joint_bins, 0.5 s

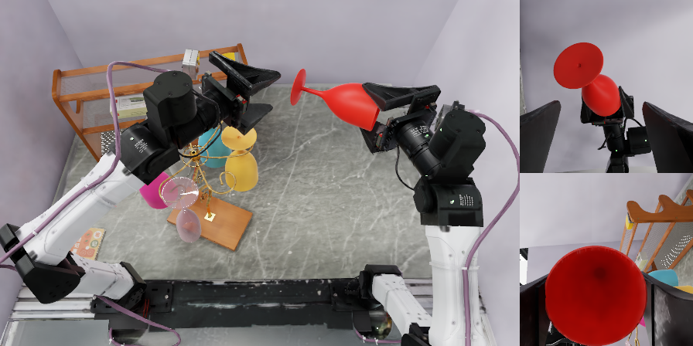R joints -1 49 72 -29 -19 85, 270 -225 442, 95 29 -9, -7 -8 -99, 82. L joints -47 77 90 -15 -2 -82, 276 -30 470, 71 -71 -4, -6 -12 99, 89. Camera -189 -3 949, 51 -2 -86, -1 -100 2

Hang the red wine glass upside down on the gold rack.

139 127 128 130 130 134 194 127 133 127 137 124 116 255
